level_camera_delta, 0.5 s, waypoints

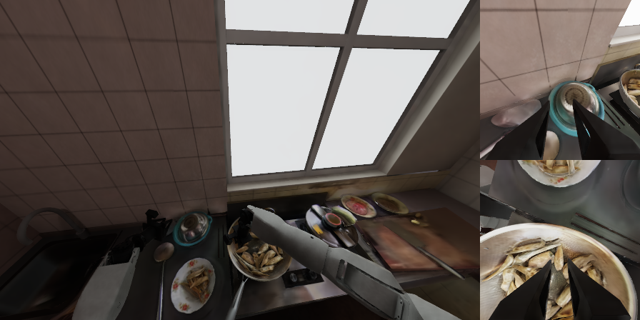R -11 759 385, -25 96 -15, -54 -1 84, 27. L -375 619 429, 24 37 90, 97 -1 -25, 39. Base. Camera 870, 0 51 86, 100 0 0

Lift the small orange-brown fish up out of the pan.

R517530508498500502499 L500500500500500500501 B500500500
